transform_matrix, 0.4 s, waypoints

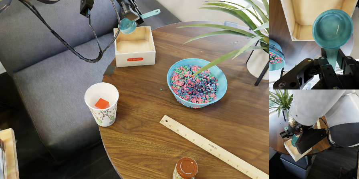R 642 339 133, 51 -14 -85, 26 97 0, 24. Camera 394 -283 639, 21 56 -80, 94 -35 0
matrix: -0.820 0.260 0.509 0.642 0.221 0.966 -0.138 0.339 -0.528 -0.001 -0.850 0.133; gripper: 0.024

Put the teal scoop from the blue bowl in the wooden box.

matrix: -0.822 0.259 0.507 0.643 0.218 0.966 -0.141 0.337 -0.526 -0.005 -0.850 0.091; gripper: 0.000
